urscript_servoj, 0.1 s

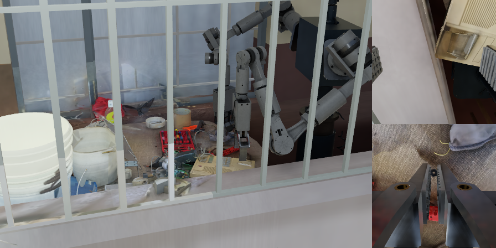R joints -25 93 36 -78 58 98 138, 353 -33 66, -1 0 -100, -86 -50 1, 6. L joints 38 81 -92 -110 -54 151 -54, 376 428 191, -2 -1 -100, -2 -100 1, 81. Camera 666 1770 871, -8 -92 -39, -100 8 0
servoj([-0.4442, 1.6155, 0.6360, -1.3578, 1.0101, 1.7138, 2.4038]) # right
rq_move(237) # right
servoj([0.6622, 1.4068, -1.6104, -1.9112, -0.9400, 2.6267, -0.9399]) # left
rq_move(0) # left

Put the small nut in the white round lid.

servoj([-0.4320, 1.6057, 0.6472, -1.3779, 1.0220, 1.7271, 2.4139]) # right
rq_move(255) # right
